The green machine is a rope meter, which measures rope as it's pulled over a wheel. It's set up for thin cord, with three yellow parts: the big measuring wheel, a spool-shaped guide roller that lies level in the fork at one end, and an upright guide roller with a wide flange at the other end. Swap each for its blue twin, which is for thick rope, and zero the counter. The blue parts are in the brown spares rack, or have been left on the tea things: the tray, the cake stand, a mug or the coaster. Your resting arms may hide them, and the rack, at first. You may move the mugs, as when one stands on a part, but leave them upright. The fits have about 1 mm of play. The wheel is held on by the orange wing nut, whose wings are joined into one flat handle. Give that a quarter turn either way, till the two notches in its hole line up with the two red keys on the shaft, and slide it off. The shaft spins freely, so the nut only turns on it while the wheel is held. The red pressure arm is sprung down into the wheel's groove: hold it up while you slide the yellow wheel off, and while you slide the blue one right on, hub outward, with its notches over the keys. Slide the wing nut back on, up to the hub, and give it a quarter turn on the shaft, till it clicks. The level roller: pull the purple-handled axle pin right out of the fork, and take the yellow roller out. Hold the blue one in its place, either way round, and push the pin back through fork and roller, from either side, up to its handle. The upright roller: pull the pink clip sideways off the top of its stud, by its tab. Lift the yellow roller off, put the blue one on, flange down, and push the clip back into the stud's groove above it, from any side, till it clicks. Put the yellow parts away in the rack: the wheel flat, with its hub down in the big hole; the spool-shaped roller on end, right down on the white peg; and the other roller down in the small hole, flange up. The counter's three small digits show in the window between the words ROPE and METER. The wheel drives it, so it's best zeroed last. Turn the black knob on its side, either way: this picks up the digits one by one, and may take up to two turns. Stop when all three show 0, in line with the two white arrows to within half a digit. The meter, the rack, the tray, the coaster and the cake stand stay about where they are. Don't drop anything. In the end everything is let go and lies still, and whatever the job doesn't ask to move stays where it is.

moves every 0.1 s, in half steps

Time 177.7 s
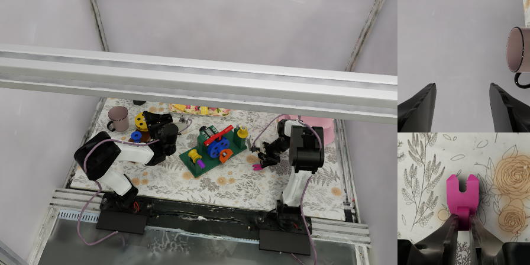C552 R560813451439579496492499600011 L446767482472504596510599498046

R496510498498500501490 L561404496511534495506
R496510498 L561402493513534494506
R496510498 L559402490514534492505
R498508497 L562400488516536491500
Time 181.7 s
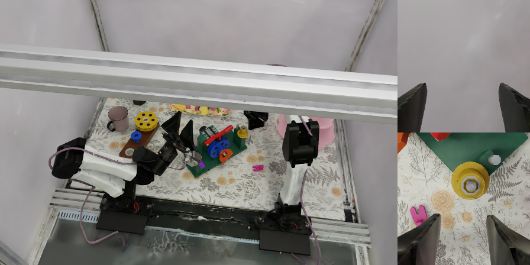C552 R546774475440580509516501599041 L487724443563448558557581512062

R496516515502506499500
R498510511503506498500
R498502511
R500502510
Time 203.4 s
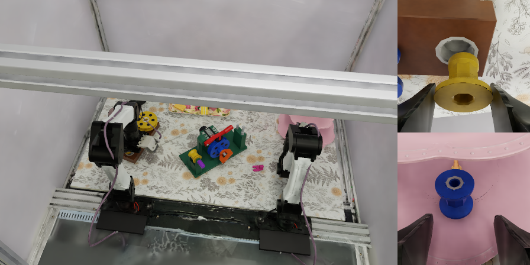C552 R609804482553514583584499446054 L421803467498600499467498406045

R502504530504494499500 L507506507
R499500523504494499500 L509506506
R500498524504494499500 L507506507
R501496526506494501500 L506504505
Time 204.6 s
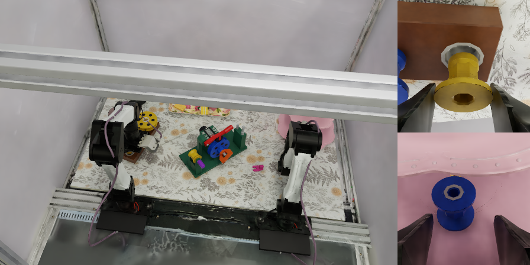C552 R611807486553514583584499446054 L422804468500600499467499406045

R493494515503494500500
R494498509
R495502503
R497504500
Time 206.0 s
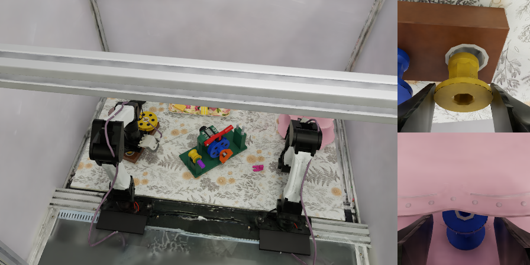C552 R611806491551511585586501449054 L422805469500600500467500406045

R509508509497500500500 L501524492
R510508508 L500528490496502505490
R508510504 L500528490
R506508501 L500528490
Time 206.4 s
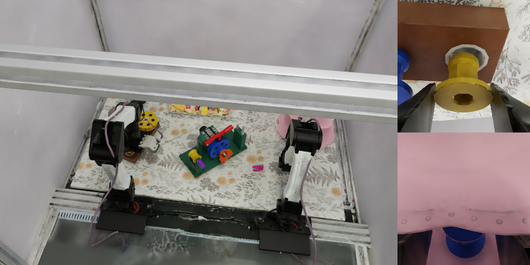C552 R612806492551510585586501449054 L422805469498600501467500406045

R503508500 L500528490
R503510498 L500528490
R503510498 L500528490
R503510498 L500528490
R502508499 L500528490
R502508499 L500528490
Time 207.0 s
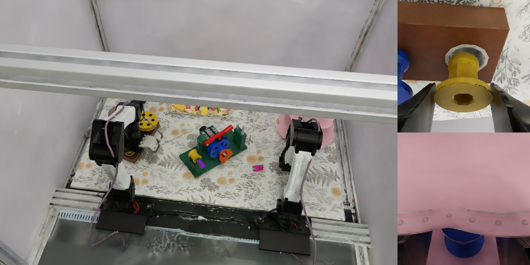C552 R612806492551511585586500449054 L422805469498600501467500406045

R502506499498500501460 L500528490
R500502500500500500460 L500528490
R500500500500502500460 L500528490
R500500500500500500461 L500528490
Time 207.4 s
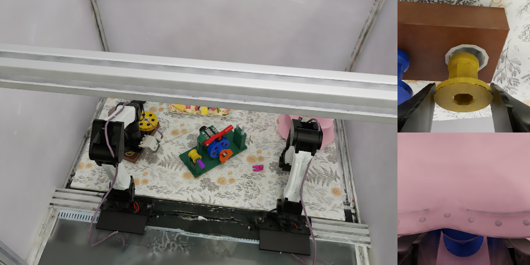C552 R612807492551512585586500449039 L422805469498600501467500406045

R499500498500500500461 L500528490
R497500500500500500461 L500528490
L500528490
L500528490
L500528490
L500528490
L500528490
L500528490
L500528490
L500528490
L500528490
L500528490
L500528490
L500528490
L500528490
R497500495 L500518486493500500490
R491498491 L499510481491500501490
R487494482498500501490 L499500481491500501490
R486492473497500502490 L500492483493500500490
R480486465492500503490 L501482487
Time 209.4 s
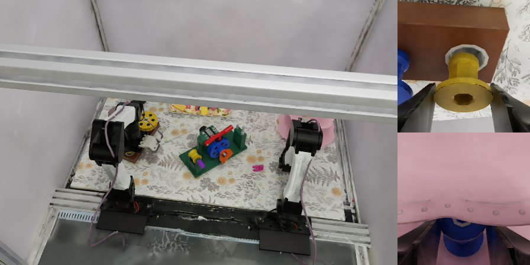C552 R611806491551512585586500449039 L422805468498600500467499406045

R479480463492502503490 L500474490496500501490
R479478463491502504490 L502478499500500500490
R483476465493502505490 L502486506
R482480461492504506490 L503496505
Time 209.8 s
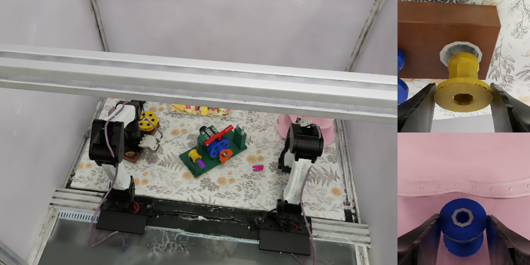C552 R609803486550516585586498450039 L422804467498600498467497406045

R482484457490504507490 L503500505
R471480445489504508490 L502504503
R466474434487504509490 L503506505
R460460436488502511490 L502510503
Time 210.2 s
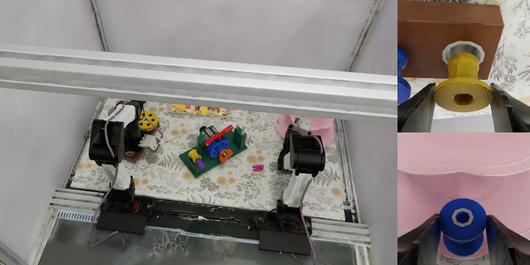C552 R604797480549520585587498450039 L422804468498600499467499406045

R457452439488498514490 L503514500
R465470451486498512490 L500514497
R464492452472496515490 L501516494
R461510459463494516490 L501516494
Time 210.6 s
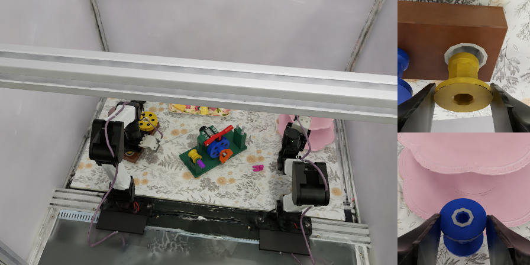C552 R598787474545524586588500453039 L422805468498600500467499406045

R460508467461492518490 L502516496
R463494472467492516490 L502516496
R464498474472492515490 L502514496
R468504476473492514490 L501514494
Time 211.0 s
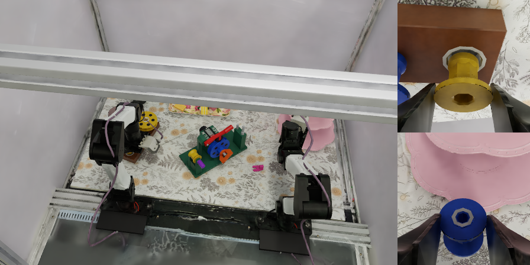C552 R594786470541538583590498457039 L422806468498600500467499406045

R471502479479492512490 L501514494
R474496484484492512490 L501514494
R475488488489492512490 L501512494
R475484493494494512490 L499512496
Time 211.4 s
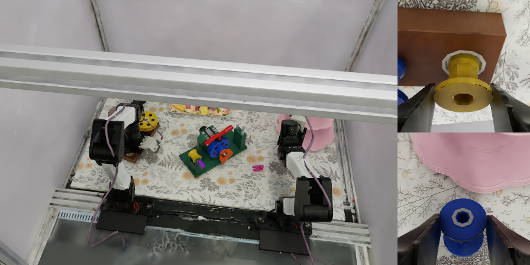C552 R592787468537547580591497459039 L422806468498600499467499406045

R480482497497496510490 L499514496
R483484500500498507490 L499516496
R487486502502498506490 L499514496
R491482504505500507490 L500508497
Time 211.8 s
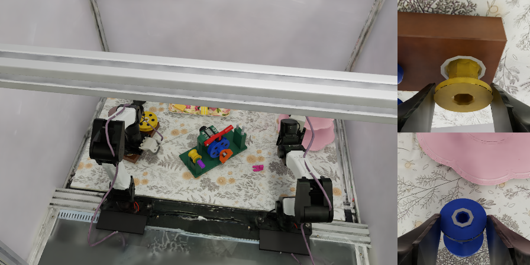C552 R590787467535551578592497461039 L422808468498600499467499406045

R493480507506500505490 L500506497
R493478507508500504490 L500504497
R493480507508500504490 L500504497
R495486506505500504490
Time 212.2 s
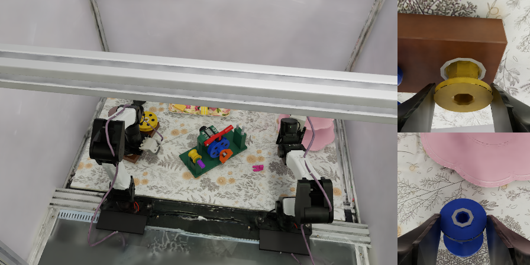C552 R589785467534550579592499461039 L422809468498600500467499406045

R498492504
R498498501
R499504498
R500506497
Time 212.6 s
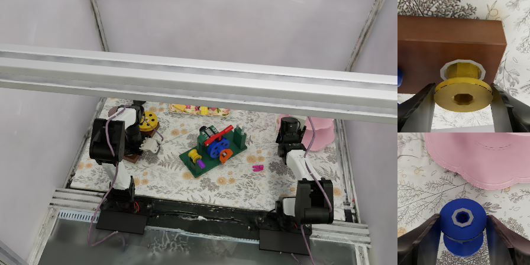C552 R589784468534549580592501461039 L422809468498600500467499406045

R502504499
R502504499
R502504499
R502504499
R502504499
R502504499
R502504499
R483480493493488493490
R465458488487478485490 L500502500
R463452489487476485490
R456438487486470480490 L500502500500502500514
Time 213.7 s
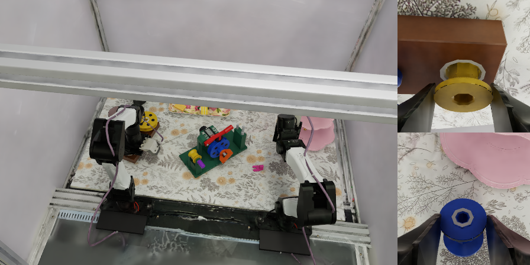C552 R584780467529551581595497468040 L422809468498600499467499406045

R457444477480470475490 L500502500500500500512
R448448471473462472490 L500500500500500500512
R442448470473460468490
R451456466471462466490
